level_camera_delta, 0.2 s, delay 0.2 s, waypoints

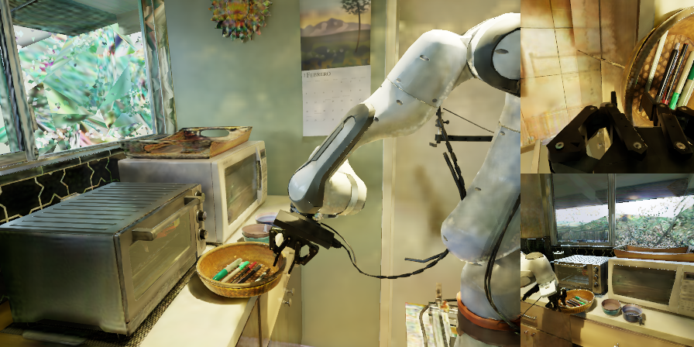R 42 451 852, -36 93 10, -89 -37 27, 41. Camera 741, -1 22 98, 100 5 0

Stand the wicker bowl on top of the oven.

R495510502501499500499
